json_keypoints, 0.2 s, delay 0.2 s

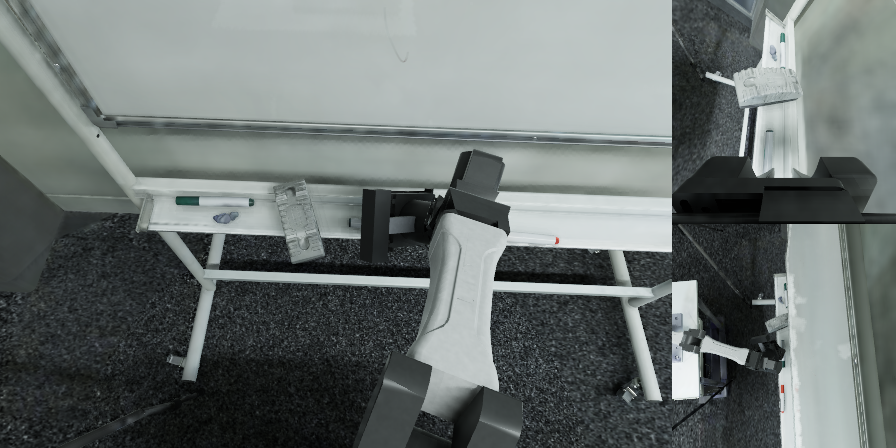R 573 -126 80, 49 56 -66, 82 -4 58, 27. Camera 240 -28 695, 45 -1 -89, 0 -100 1
{"arm": {"points": [513.9, -193.8, 159.1, 554.1, -125.2, 66.3, 592.2, -127.0, 93.2]}}

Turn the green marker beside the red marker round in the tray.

{"arm": {"points": [512.8, -193.4, 159.9, 553.1, -124.9, 66.8, 591.7, -126.9, 94.3]}}
